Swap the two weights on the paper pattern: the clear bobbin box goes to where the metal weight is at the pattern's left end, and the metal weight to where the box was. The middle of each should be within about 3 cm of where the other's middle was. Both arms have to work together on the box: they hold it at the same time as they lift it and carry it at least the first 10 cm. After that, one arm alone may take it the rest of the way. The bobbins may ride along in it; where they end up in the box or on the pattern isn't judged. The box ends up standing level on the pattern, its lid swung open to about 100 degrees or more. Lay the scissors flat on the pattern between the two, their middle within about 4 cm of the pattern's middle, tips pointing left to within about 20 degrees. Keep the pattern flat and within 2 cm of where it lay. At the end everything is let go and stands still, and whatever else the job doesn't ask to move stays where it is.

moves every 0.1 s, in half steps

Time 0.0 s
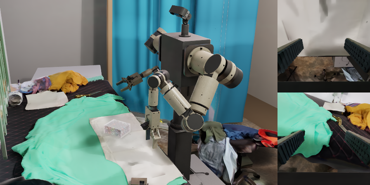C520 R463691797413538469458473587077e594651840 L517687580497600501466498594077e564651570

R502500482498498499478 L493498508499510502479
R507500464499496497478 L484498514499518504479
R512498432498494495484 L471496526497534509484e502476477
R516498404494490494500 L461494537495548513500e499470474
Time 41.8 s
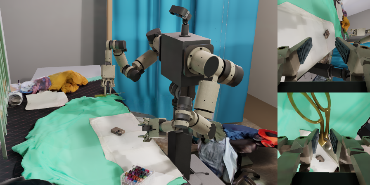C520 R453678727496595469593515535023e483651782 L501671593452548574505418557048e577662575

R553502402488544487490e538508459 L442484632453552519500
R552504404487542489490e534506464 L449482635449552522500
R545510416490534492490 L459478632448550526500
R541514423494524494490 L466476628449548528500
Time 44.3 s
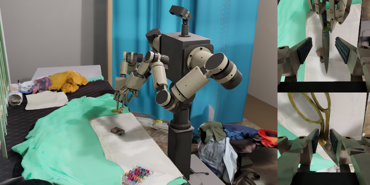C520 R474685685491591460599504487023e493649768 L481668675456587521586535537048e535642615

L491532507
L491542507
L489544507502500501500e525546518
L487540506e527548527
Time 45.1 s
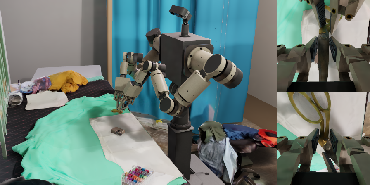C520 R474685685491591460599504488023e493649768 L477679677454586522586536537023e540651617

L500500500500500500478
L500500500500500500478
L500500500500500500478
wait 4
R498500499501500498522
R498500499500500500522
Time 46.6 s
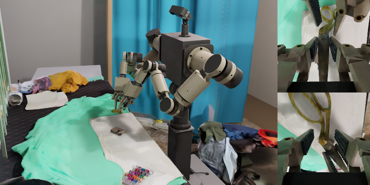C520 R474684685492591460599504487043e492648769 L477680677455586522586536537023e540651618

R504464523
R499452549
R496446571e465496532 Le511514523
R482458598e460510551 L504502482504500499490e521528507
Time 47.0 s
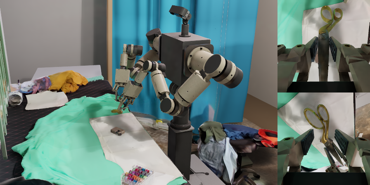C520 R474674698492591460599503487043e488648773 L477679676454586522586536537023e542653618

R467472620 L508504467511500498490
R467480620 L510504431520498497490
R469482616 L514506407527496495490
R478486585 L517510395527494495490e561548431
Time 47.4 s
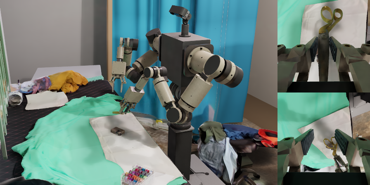C520 R467670723492591460599504487043e482652785 L480680661457583536586526543023e550660605

R485490554 L516512391527494495490e564542434
R493494525 L515518393527494495490
R498498506e487494519 L516524391525494494490
Re486494521 L518532392525496496490
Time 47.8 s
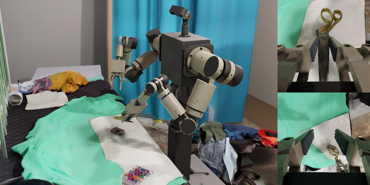C520 R466669728492591460599503487043e479652789 L483683639458574552586513550023e563666591

L515536393522496497490
L515542393519494494490
L517544395519496494490
L515548412516498497490
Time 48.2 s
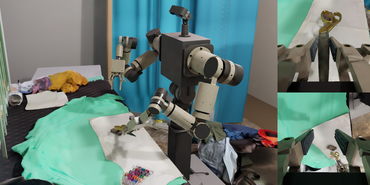C520 R466669728492591460599504487043e479651790 L486691618459566562585503553023e574667580

L513552428511496498490
Re491496514 L514554456
Re491494514 L511554476
L509546488
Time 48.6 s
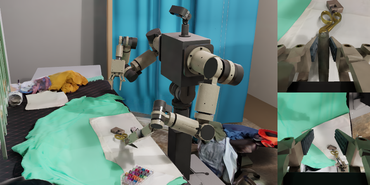C520 R466669728491591460599504487043e478651792 L488700609458564564584500555023e579667578

L508538496
L506524500
L506512500
L504508499
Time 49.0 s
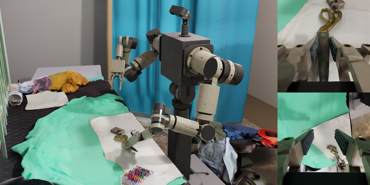C520 R466669728492591460599504487043e478651792 L488703609458564564584500555023e579668579

L504508499
L504506499
L502504501
hold
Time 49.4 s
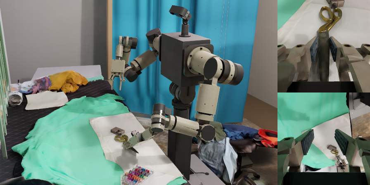C520 R466669728492591460599504487043e477651792 L488704609458564564584500554023e580668579

hold
L500500500500500500524
L500500500500500500524
L500500500500500500521
L500500500500500500505
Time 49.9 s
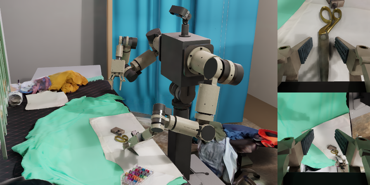C520 R466669728492591460599504487043e477651792 L488704609459564564584500554046e580668579

hold
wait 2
L501484496
L505466493
L506448489
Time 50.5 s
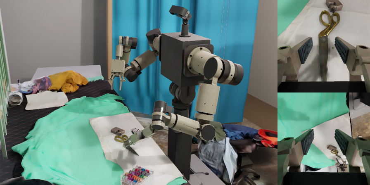C520 R466669728492591460599504487043e477651792 L489699608459564564584500554046e579667578

L507434488
L508420484
L509410482
L507430486
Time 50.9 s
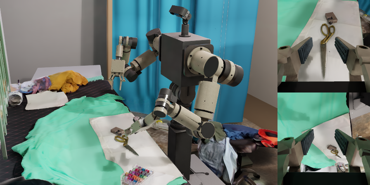C520 R466669728492591460599504487043e477651792 L491682605459564564584500554046e577662573

L503454491
L501478496
L501496498
hold
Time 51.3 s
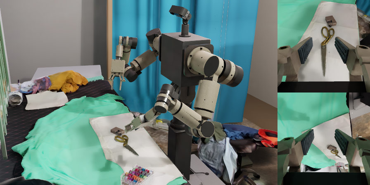C520 R466669728492591460599504487043e477651792 L492678604458564564584500554046e576660571

hold
hold
hold
hold
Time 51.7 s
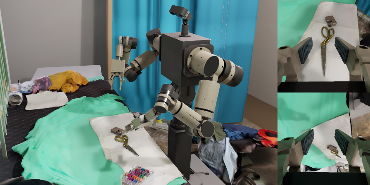C520 R466669728492591460599504487043e477651792 L492678604459564564584500554046e576660571

hold
hold
hold
hold
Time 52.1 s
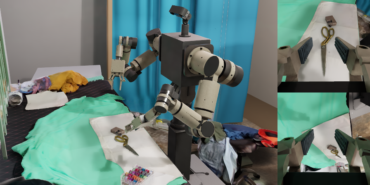C520 R466669728492591460599504487043e477651792 L492678604459564564584500554046e576660571

hold
hold
hold
hold
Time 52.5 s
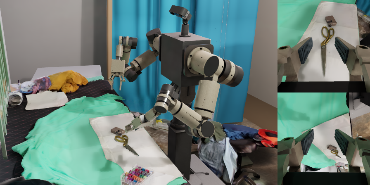C520 R466669728492591460599504487043e477651792 L492678604459564564584500554046e576660571

done
